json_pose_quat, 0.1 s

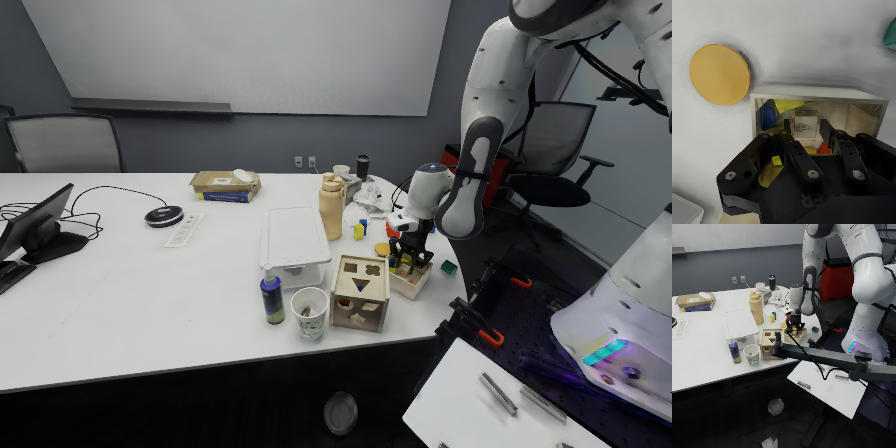R 412 -64 34, 0 1 -100, -99 -17 0, 45. Camera 162 524 598, 58 -59 -56, -69 -72 4
{"arm": {"position": [0.412, -0.064, 0.034], "rotation": [0.003, -0.764, 0.645, 0.001], "gripper": 0.045}}

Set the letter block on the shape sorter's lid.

{"arm": {"position": [0.412, -0.065, 0.033], "rotation": [0.000, -0.763, 0.647, 0.000], "gripper": 0.044}}
